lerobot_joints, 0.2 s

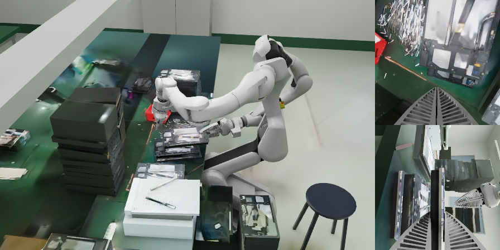R joints -132 -10 -10 -117 -101 9 -30, 286 -29 100, 88 46 -9, 8 4 100, 21. L joints -12 50 92 -111 13 -1 -66, 525 53 168, 22 -23 -95, -41 86 -31, 0. Camera 131 1625 1294, 12 -82 -56, -99 -14 0
{"right_j1.pos": -131.6, "right_j2.pos": -9.9, "right_j3.pos": -9.9, "right_j4.pos": -117.4, "right_j5.pos": -101.2, "right_j6.pos": 9.0, "right_j7.pos": -29.9, "right_grip.pos": 18, "left_j1.pos": -12.1, "left_j2.pos": 50.4, "left_j3.pos": 91.7, "left_j4.pos": -111.4, "left_j5.pos": 12.9, "left_j6.pos": -1.0, "left_j7.pos": -66.5, "left_grip.pos": 0}

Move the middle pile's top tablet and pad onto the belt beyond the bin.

{"right_j1.pos": -132.6, "right_j2.pos": -10.2, "right_j3.pos": -9.7, "right_j4.pos": -119.0, "right_j5.pos": -100.9, "right_j6.pos": 9.2, "right_j7.pos": -29.4, "right_grip.pos": 0, "left_j1.pos": -14.2, "left_j2.pos": 50.4, "left_j3.pos": 93.7, "left_j4.pos": -111.6, "left_j5.pos": 11.6, "left_j6.pos": -0.5, "left_j7.pos": -65.8, "left_grip.pos": 0}
